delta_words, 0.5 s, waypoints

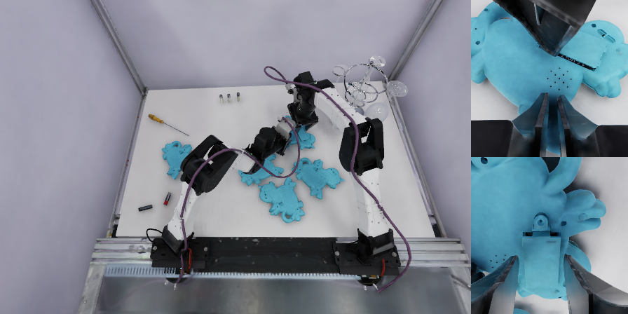R 208 880 617, -8 96 26, 96 1 28, 37. L 154 889 572, 70 29 65, 68 0 -73, 8. Camera 934, -6 87 49, 100 6 0

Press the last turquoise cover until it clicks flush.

R right 1 down 12 near 2 tipnear 2 cw 1 close 28 L left 8 down 27 near 9 tipnear 4 tipleft 4 open 1
